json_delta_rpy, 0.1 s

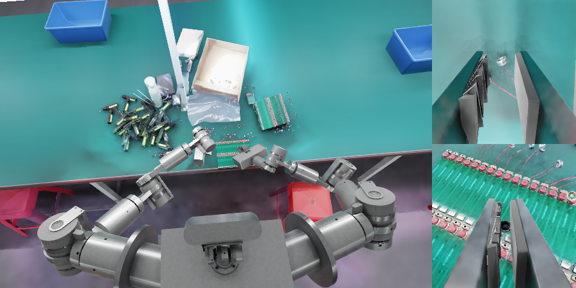R 530 -142 66, 68 35 -64, 44 -90 -2, 6. L 510 69 30, 0 -1 -100, -99 16 0, 16. Camera -105 10 1381, 46 -2 -89, -8 -100 -2

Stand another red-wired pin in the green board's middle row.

{"right": {"position": {"x": -0.1, "y": -0.1, "z": -1.6}, "grip": 0.04}, "left": {"position": {"x": -1.3, "y": -1.8, "z": -1.5}, "rotation": {"roll": -0.1, "pitch": 0.2, "yaw": 0.5}, "grip": 0.15}}
